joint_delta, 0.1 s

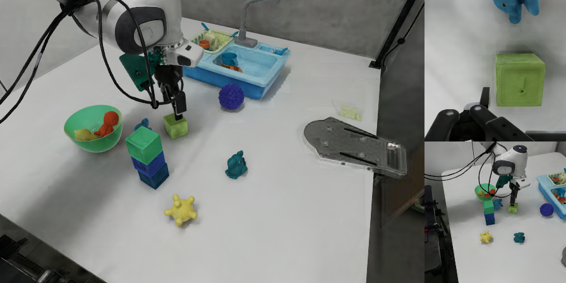R joints 10 53 -14 -91 20 142 22, 684 -26 84, 1 2 -100, 58 81 2, 79. Camera 214 -369 556, 63 29 -72, 43 -90 1

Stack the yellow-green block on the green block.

R505506495506482496507501
